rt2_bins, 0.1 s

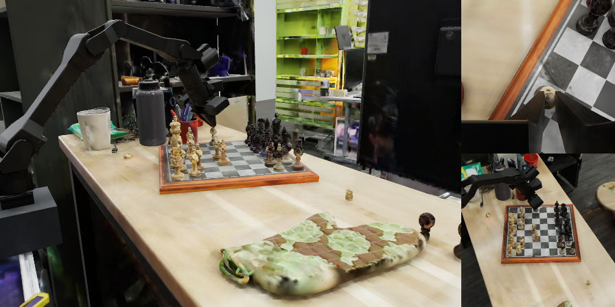R 547 102 90, 45 5 -89, 13 -99 1, 7. Camera -15 -892 324, 51 81 -28, 84 -54 -1

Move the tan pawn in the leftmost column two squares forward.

0 128 128 127 128 128 128 184
